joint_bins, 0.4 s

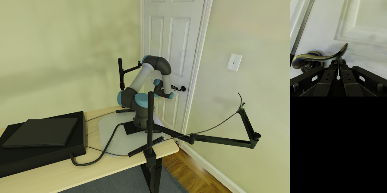R joints 45 -25 94 -218 -127 185, 513 -540 -38, 6 -91 -42, 96 16 -23, 1. Camera -810 220 752, 82 -24 -52, -28 -96 0

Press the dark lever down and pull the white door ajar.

132 135 124 123 114 114 0
